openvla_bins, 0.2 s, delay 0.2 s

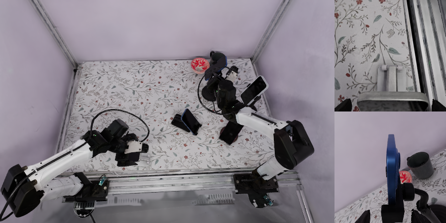R 240 -174 937, -2 -77 64, 83 35 44, 47. L -140 191 872, 55 42 72, -8 89 -46, 94. Camera 971, 1 -46 -89

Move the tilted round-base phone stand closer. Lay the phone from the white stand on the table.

128 128 128 128 128 128 128 128 128 128 128 128 128 255
